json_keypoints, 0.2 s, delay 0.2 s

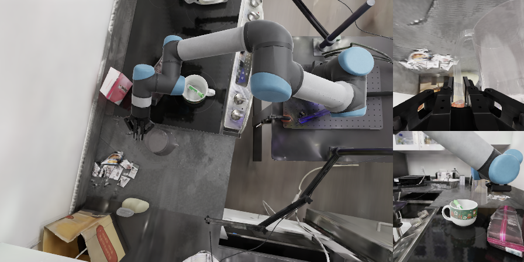R 781 407 110, 4 82 -58, -100 5 0, 14. Camera 523 440 1186, 2 -9 -100, -99 -17 0
{"arm": {"points": [775.7, 308.6, 179.6, 797.3, 405.7, 110.3, 763.8, 407.4, 110.4]}}

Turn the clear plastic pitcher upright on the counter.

{"arm": {"points": [769.0, 328.1, 180.8, 771.3, 426.7, 111.6, 751.3, 425.1, 111.7]}}
